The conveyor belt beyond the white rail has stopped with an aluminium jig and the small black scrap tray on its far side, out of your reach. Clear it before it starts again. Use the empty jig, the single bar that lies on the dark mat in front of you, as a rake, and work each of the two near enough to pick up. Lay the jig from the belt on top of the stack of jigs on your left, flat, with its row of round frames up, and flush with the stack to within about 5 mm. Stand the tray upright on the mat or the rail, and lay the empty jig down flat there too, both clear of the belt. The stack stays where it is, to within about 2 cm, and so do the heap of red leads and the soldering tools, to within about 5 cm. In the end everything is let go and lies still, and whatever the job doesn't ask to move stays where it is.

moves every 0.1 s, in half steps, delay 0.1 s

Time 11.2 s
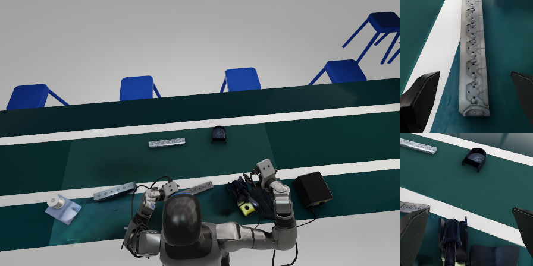C559 R554723347462557573589502545082e572717282 L477778339572564525533499406066e431757287

L508524500
L509520502
L506520500
L506518500
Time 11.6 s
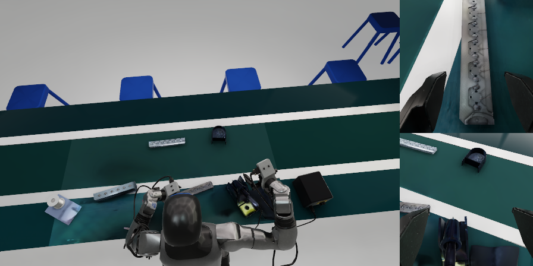C559 R554723347462557573589502545082e572717282 L479781339572564525534499406059e432758287

L506516500
L506516498
L504514499
L504514499
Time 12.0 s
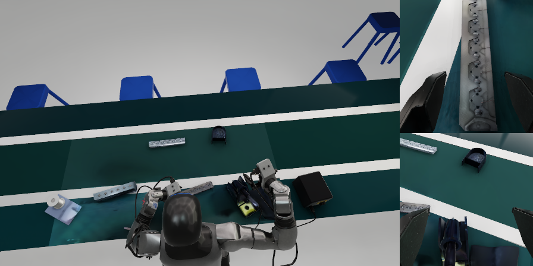C559 R554723347462557573589502545082e572717282 L480782340572564525534499406059e433758287

L504514499
L501514498
L501516498
L501516496
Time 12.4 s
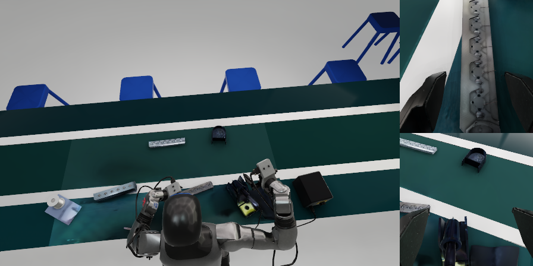C559 R554723347462557573589502545082e572717282 L480784340572564525534499406059e433758287

L501516496
L501516496
L501514498
L501512498
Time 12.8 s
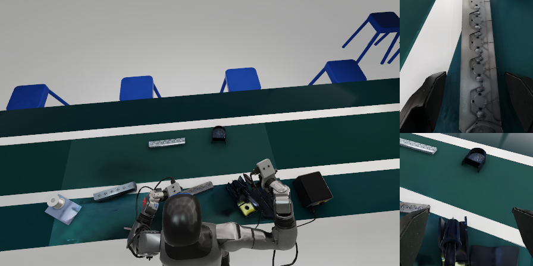C559 R554723347462557573589502545082e572717282 L480786340572564525534499406059e434759286

L503510495
L503506495
L503506495
L501506496
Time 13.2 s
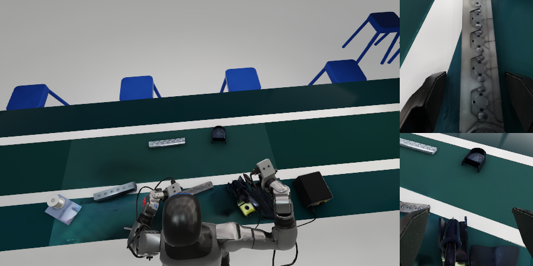C559 R554723347462557573589502545082e572717282 L480787340572564526534500406059e434759286

L501506496
L501506496
L501504496
L501504496
L501504496498498501460
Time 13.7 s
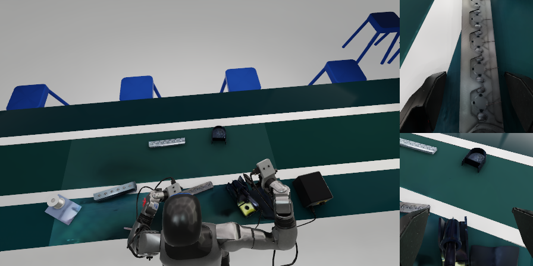C559 R554723347462557573589502545082e572717282 L480787340572564526533500406059e434759286

L501504496498498501460
L497504497498498501460
L496504499498498501466
L496504499498498501466
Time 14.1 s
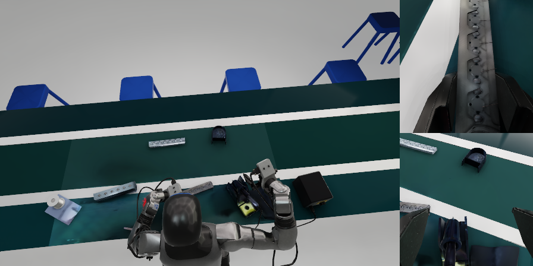C559 R554723347462557573589502545082e572717282 L481787340573564526533500406034e434759286

L496504499499498502466
L496504499
L496504499
L498504499
L498504499
L498504499
L498502501
L498502501
L498504501
L498476501
L498450501
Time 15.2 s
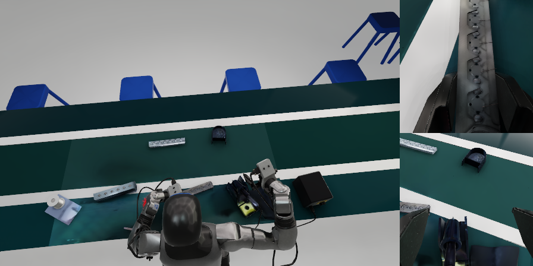C559 R554723347462557573589502545082e572717282 L481786340572564526534499406034e434759286

L497440505
L502438514510504499490
L505446524517508501490
L502454529520508504490
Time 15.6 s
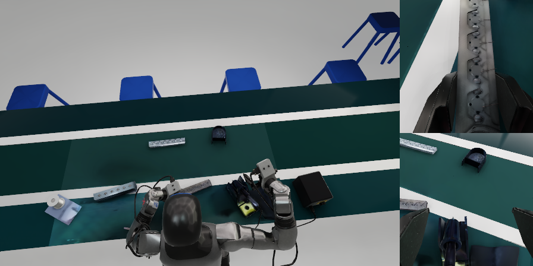C559 R554723347462557573589502545082e572717282 L479781340569568526536499407034e432757289

L502462535523508508490
L503470537523510508490
L503472539526510509490
L503476530521508506490
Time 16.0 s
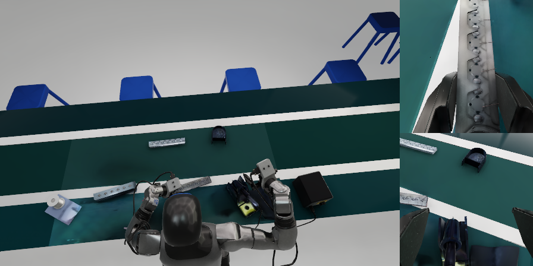C559 R554723347462557573589502545082e572717282 L478777345566569529533509406034e431756293

L501476531521508506490
L500474535523508508490
L500472542526510509490
L502474535523508508490
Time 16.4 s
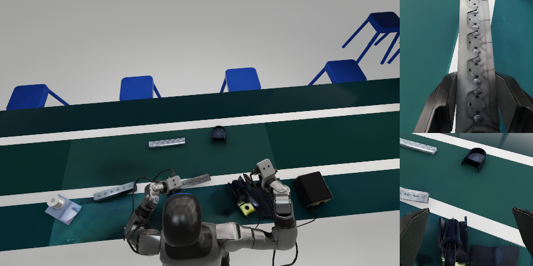C559 R554723347462557573589502545082e572717282 L477776349563570533529518406034e431754295

L502474535521508508490
L501472537523508508490
L500470542526508509490
L501472533523506506490
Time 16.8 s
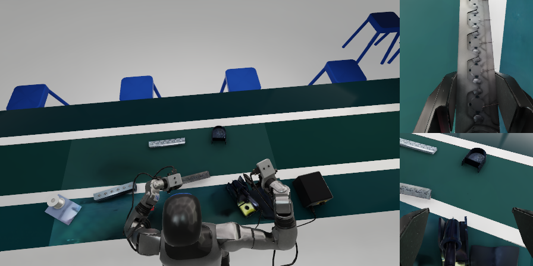C559 R554723347462557573589502545082e572717282 L476774354560571537524527407034e431753298

L502470535523508508490
L501466537524508510490
L499464544527508513490
L497466540525508513490
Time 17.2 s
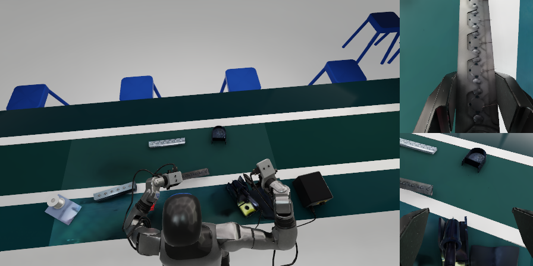C559 R554723347462557573589502545082e572717282 L475773358557572541519537409034e431751301

L497468540525508513490
L498466542527508513490
L500464542527510513490
L500462542527510513490
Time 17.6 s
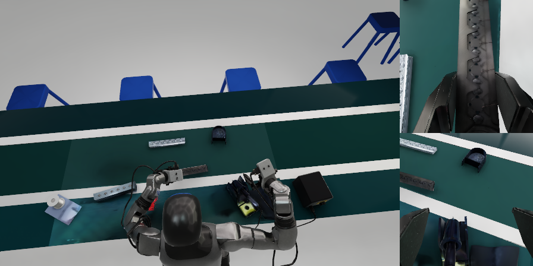C559 R554723347462557573589502545082e572717282 L474771363552572546512547412034e431749304

L498462542527508513490
L498462542527508513490
L499462544527508513490
L498462542527508513490
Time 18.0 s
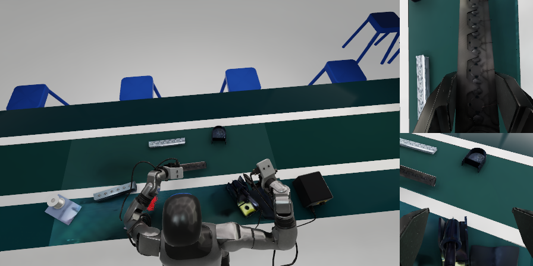C559 R554723347462557573589502545082e572717282 L473769369547572551504556417034e431747306

L496456549528510519490
L494448556533512526490
L492442563538514530490
L490444564539514532490
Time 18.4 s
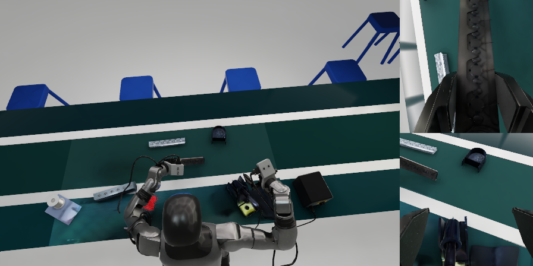C559 R554723347462557573589502545082e572717282 L471766376540571558492566425034e431743310

L489444562537514533490
L489442562537514533490
L488442558536514535490
L487442554532514536490
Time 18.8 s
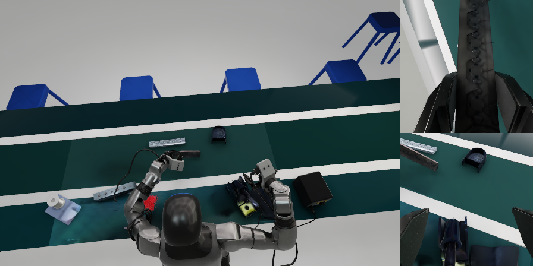C559 R554723347462557573589502545082e572717282 L468761385530568567472574439034e432738315

L486442552532512536490
L488442551530512537490
L488442550530514539490
L490440549530514539490
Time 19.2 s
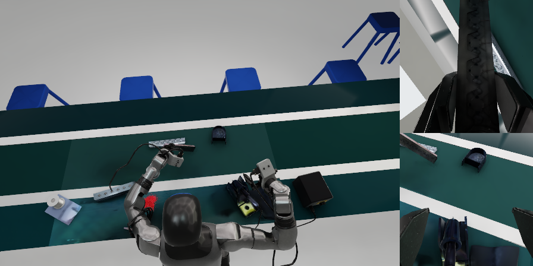C559 R554723347462557573589502545082e572717282 L465756392519564575450572452034e434733318

L490446543525514536490
L492450536522512533490
L493452531520512532490
L495450531519510530490
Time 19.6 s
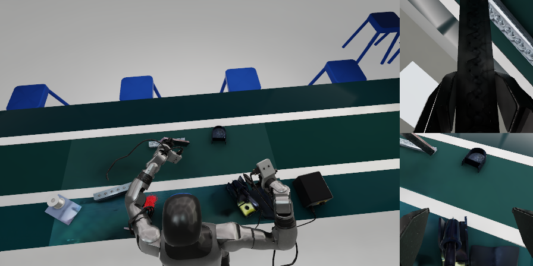C559 R554723347462557573589502545082e572717282 L462752398511559580431562463034e436728321

L493450531517510530490
L493450531517510530490
L490450530518510532490
L492450529518510532490
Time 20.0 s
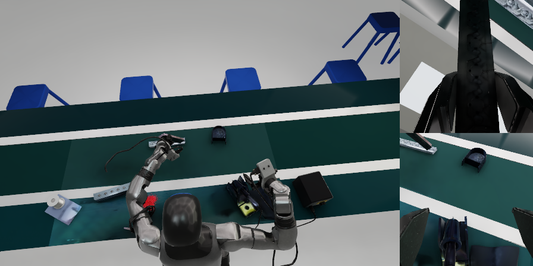C559 R554723347462557573589502545082e572717282 L459749402504555583418549471034e438725323

L493458525515510531490
L494466521512510528490
L495470518511508522490
L497468518510506520490
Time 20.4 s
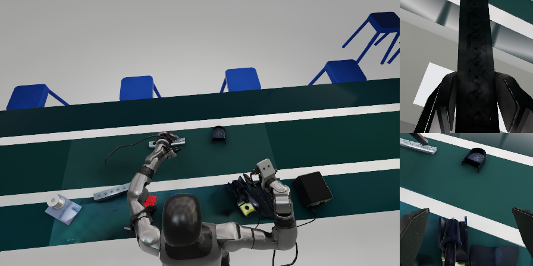C559 R554723347462557573589502545082e572717282 L457748405498552585408534478034e440723324

L497468518510506518490
L494466516510504518490
L496466514509504516490
L496466514508504514490
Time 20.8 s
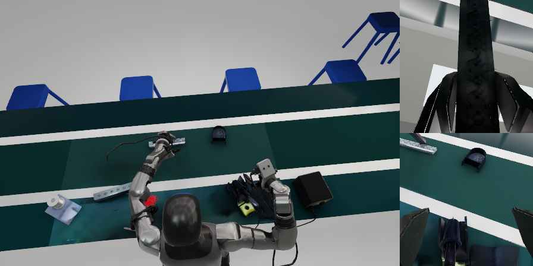C559 R554723347462557573589502545082e572717282 L456748406495550586404523482034e441722325

L496468514508504514490
L494470516509504516490
L494470514510502518490
L493470512508502512490
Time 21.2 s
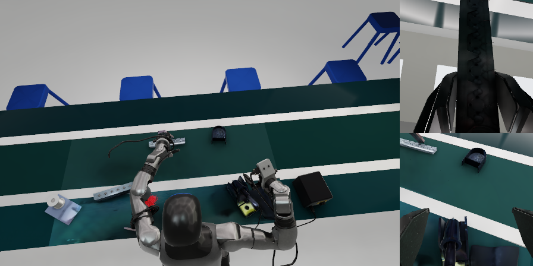C559 R554723347462557573589502545082e572717282 L455749407493549587402513485034e443721325

L496464514510502512490
L498464515510504512490
L496464516509504516490
L494464516509504516490
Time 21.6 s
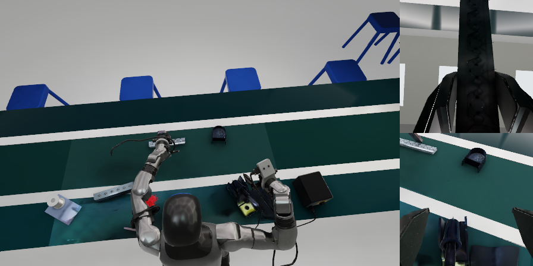C559 R554723347462557573589502545082e572717282 L454750408491548587401505487034e444721326

L494464514510502512490
L497464511508500506490
L499462511509498502490
L501462510508498500490
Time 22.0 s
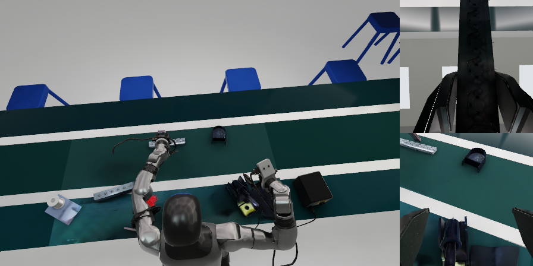C559 R554723347462557573589502545082e572717282 L453750409489547588401498489034e445721326

L501462510508498500490
L501460510508500500490
L502470508506500498490
L501484504
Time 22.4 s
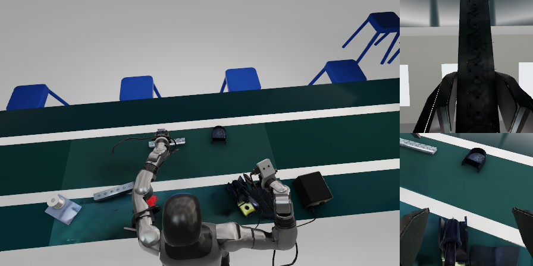C559 R554723347462557573589502545082e572717282 L453747410489545589401498489034e445720326

L499492502
hold
hold
hold
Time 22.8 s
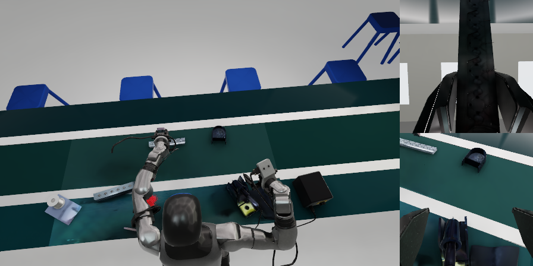C559 R554723347462557573589502545082e572717282 L453746410489544589401499488034e446720326

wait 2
L502510499
L502520499
L500526500
L498528499
L496526499
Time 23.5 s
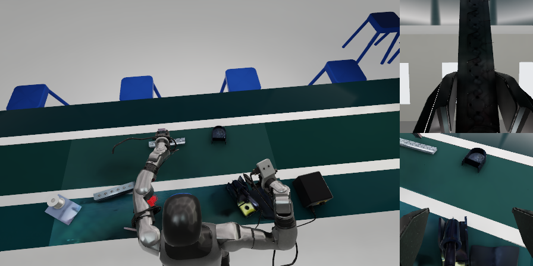C559 R554723347462557573589502545082e572717282 L454748410490544589401500489034e446721326

L498524499
L498522501
L496518501
L497514497
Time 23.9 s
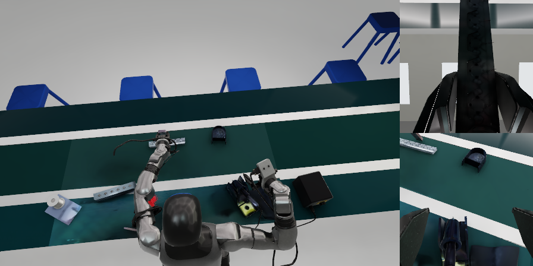C559 R554723347462557573589502545082e572717282 L454751410490544589401500489034e446723326

L496510493496498501490
L500506492494500502490
L502506493492500500490
L500502494491500498490
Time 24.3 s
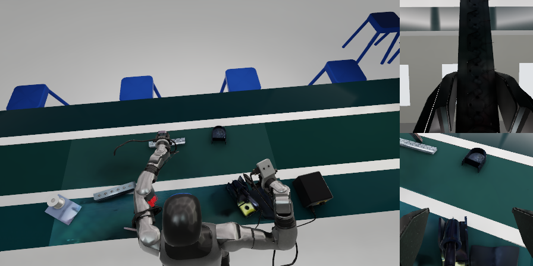C559 R554723347462557573589502545082e572717282 L453752409489545589401499489034e446723326

L501500496491500498490
L499502496491500498490
L497504497491498498490
L498504494491498498490
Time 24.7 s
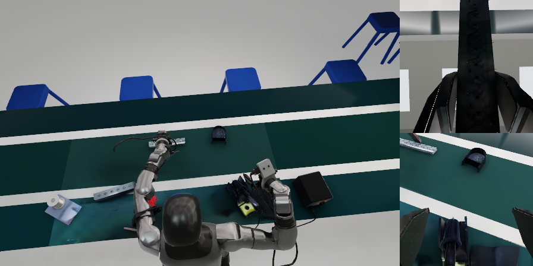C559 R554723347462557573589502545082e572717282 L453752409489549587401498489034e447721327

L503504495491500498490
L500502494491500498490
L500502492489500497490
L501504489489500497490
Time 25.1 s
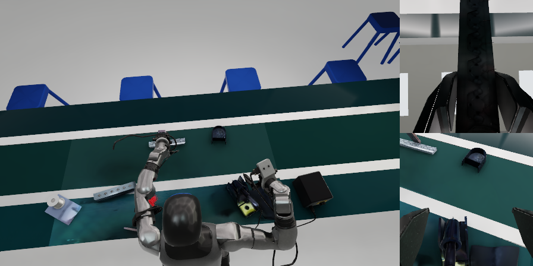C559 R554723347462557573589502545082e572717282 L453751408489552585401498489034e448720327

L500506487491498498490
L501508489493500498490
L503508491491500498490
L503508491489500499490
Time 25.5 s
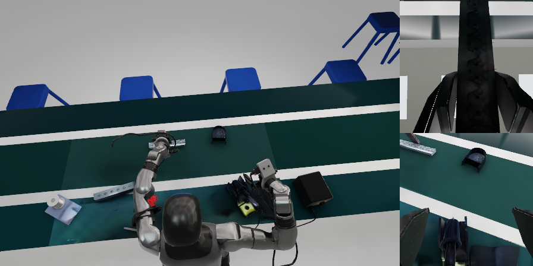C559 R554723347462557573589502545082e572717282 L453750407489555583401499488034e447718327

L502508487487500500490
L502510485489500499490
L502510487491500498490
L503510489491502498490
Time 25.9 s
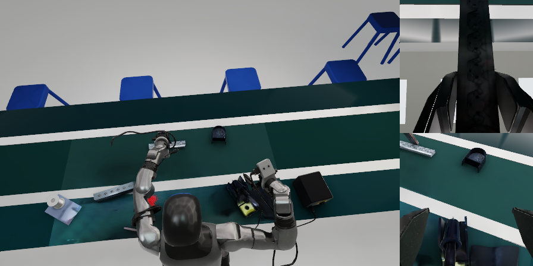C559 R554723347462557573589502545082e572717282 L453749406490558581401499488034e447717327

L503510491489502497490
L503510491489502499490
L498512492491500498490
L500512494494500500490
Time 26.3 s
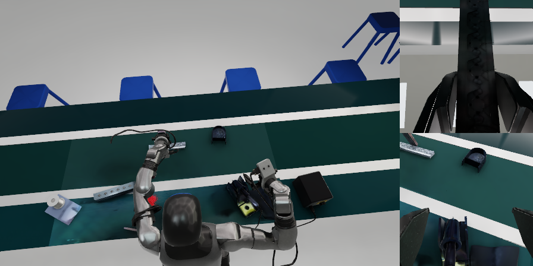C559 R554723347462557573589502545082e572717282 L454749406490560579401499488034e447716327

L500512494
L500512494
L503512495
L501512496
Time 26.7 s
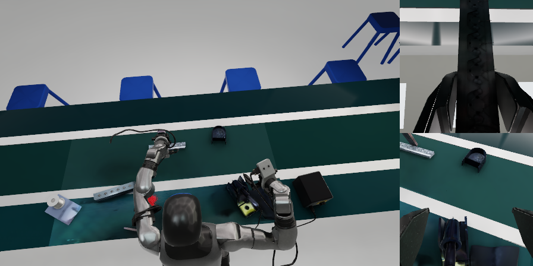C559 R554723347462557573589502545082e572717282 L453749406490560579401499488034e448716327

L501512496
L501510496
L501508498
L501508498
L499506498
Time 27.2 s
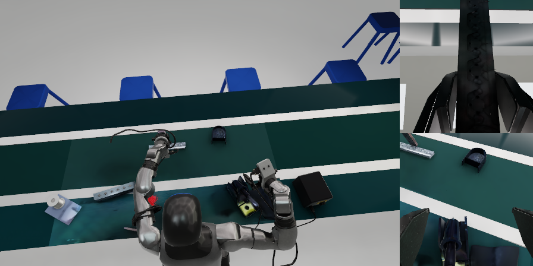C559 R554723347462557573589502545082e572717282 L454749405490561579401499488034e448716327

L499504498
L499504498
hold
hold
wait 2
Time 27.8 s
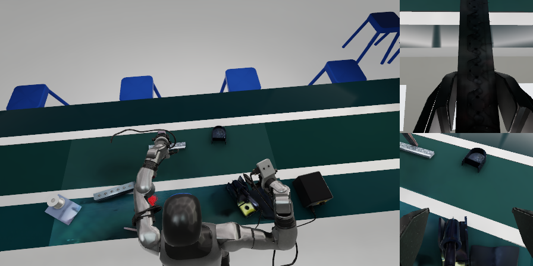C559 R554723347462557573589502545082e572717282 L454750405490562578401499488034e448716327

hold
L499498504504504501490
L498498509508506500490
L497496509511506501490
L500494506511504503490
L501488502504500501490
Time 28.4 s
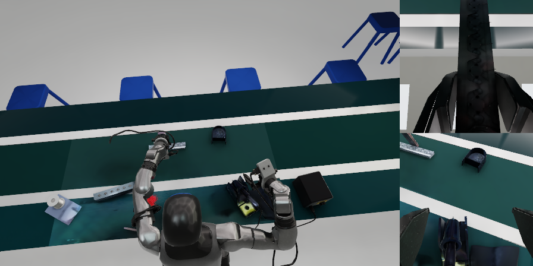C559 R554723347462557573589502545082e572717282 L453751405492561579400500491034e446717327

L500484500496498501490
L501484489494498500490
L501486477494498500490
L504484472498498499490
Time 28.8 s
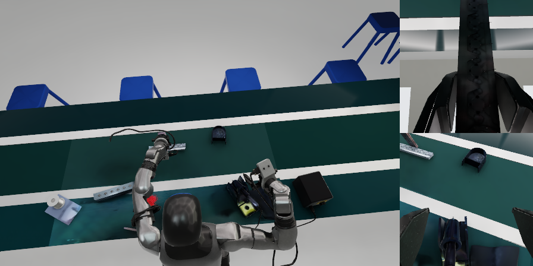C559 R554723347462557573589502545082e572717282 L454751403492564577400499491034e445717326

L510486470498500499490
L512486471499500496490
L513486475499500496490
L515486475
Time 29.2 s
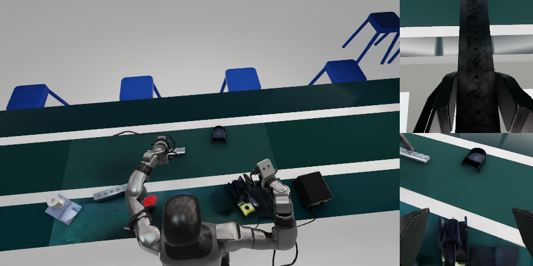C559 R554723347462557573589502545082e572717282 L454751398491566574401497490034e439717324

L515486473499500496490
L514486471498498494490
L514488469496498495490
L514488469498498494490
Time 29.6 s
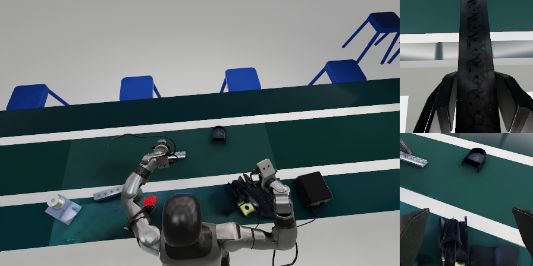C559 R554723347462557573589502545082e572717282 L455751392490569572401497490034e435718322

L513488473498500494490
L513488473
L513488473498498494490
L514488471
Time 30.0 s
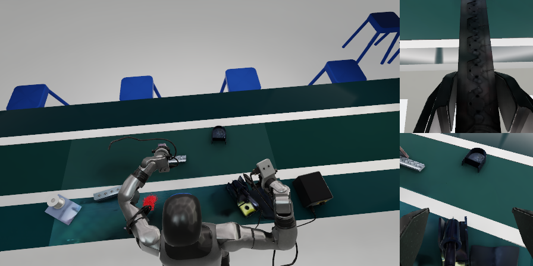C559 R554723347462557573589502545082e572717282 L455751387490571570401497489034e432719320

L514488469498498494490
L512488469500498494490
L513490473500498494490
L511488482500498494490
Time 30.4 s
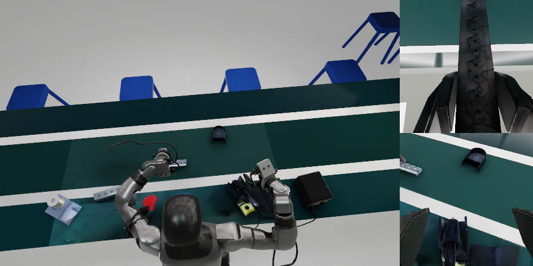C559 R554723347462557573589502545082e572717282 L456751381490573568401497489034e429720319

L510488485502498493490
L508490483503498495490
L508488483505498494490
L510488485503498495490
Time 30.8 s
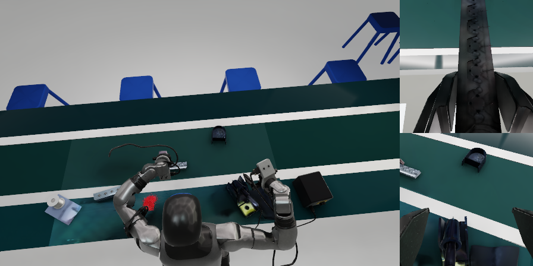C559 R554723347462557573589502545082e572717282 L457751377490573567401497489034e428720317

L509488487503498495490
L507488489505498494490
L505488490504498493490
L506488492504498493490
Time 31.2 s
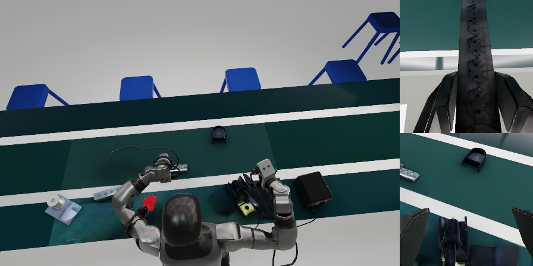C559 R554723347462557573589502545082e572717282 L458751374490573567401496489034e427721316

L504488493505498494490
L505488494505496494490
L505488494505496494490
L505488494505496494490
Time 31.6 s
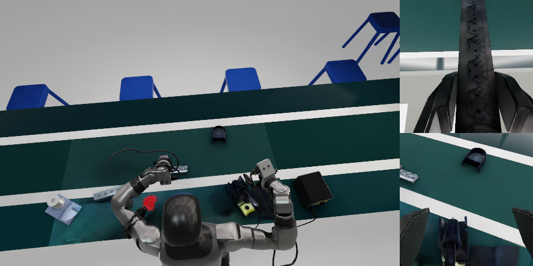C559 R554723347462557573589502545082e572717282 L458751372490573567401497489034e426721315

L505488494505498494490
L505488494503498495490
L503488495503496495490
L503488495504496493490
